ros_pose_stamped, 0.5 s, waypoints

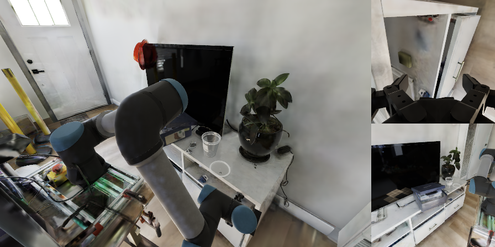R 615 267 458, -18 57 -80, -13 -82 -56, 85. Camera 641 -186 1200, -43 73 -52, 88 48 -5
pose: {position: {x: 0.6153, y: 0.2672, z: 0.4583}, orientation: {x: -0.948, y: 0.034, z: 0.103, w: 0.299}}
gripper: {position: 0.0846}

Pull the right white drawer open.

pose: {position: {x: 0.5920, y: 0.2836, z: 0.2889}, orientation: {x: -0.916, y: 0.080, z: 0.145, w: 0.365}}
